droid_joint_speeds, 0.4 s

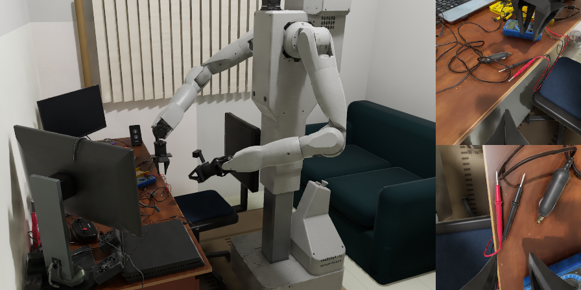R joints -54 -30 89 66 -10 -35 48, 605 -102 91, 2 15 -99, 100 -7 1, 29. L joints 0 34 -35 -92 20 10 17, 510 79 133, 58 -66 -47, -75 -66 0, 0. Torso joints -146. Base. Camera 958 1634 876, -33 -88 -34, -94 35 0

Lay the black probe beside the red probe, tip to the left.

done
